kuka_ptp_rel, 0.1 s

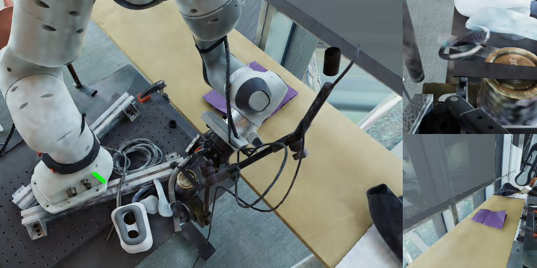R joints -6 31 -18 -130 -17 107 -16, 215 -213 172, -85 -4 -53, -5 100 0, 70. Camera 15 -503 990, 32 41 -86, 79 -62 0

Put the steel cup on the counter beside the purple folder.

PTP_REL {A1 -0.02, A2 -0.28, A3 -0.03, A4 -0.26, A5 0.01, A6 0.09, A7 -0.08}
GRIP(70.2)
